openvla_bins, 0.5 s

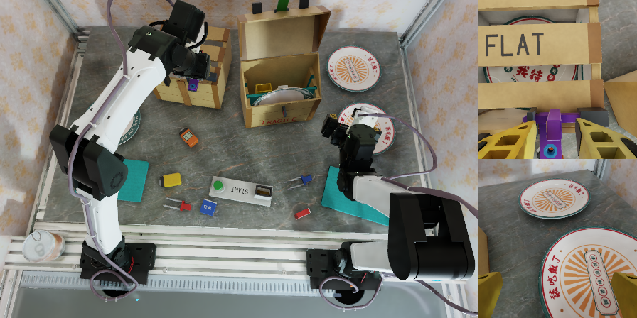R 320 -105 840, 25 -67 69, 95 30 -6, 94. L -116 -243 775, 10 -16 98, 98 18 -7, 33. Camera 844, -1 -32 -95

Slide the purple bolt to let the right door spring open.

128 128 128 128 128 128 255 128 128 129 128 128 128 88
